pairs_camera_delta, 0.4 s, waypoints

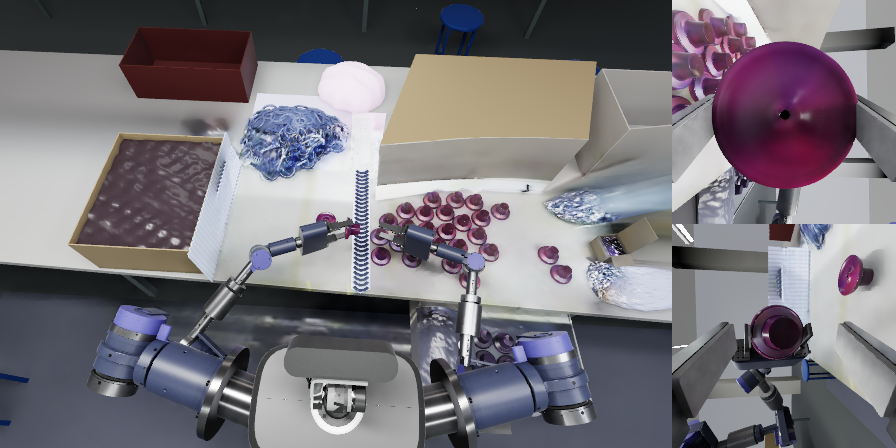R 160 22 1265, -90 -31 30, 12 49 86, 63. L 39 16 1275, 93 -26 25, 11 -47 -88, 77. Camera 1314, 1 -50 -87

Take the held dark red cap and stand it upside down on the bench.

R: position x=+118 y=+18 z=+4 rotation rx=-0.5 ry=+26.0 rz=-15.9 grip=+1 | L: position x=-45 y=+12 z=+31 rotation rx=+7.4 ry=-19.2 rz=+17.7 grip=-5
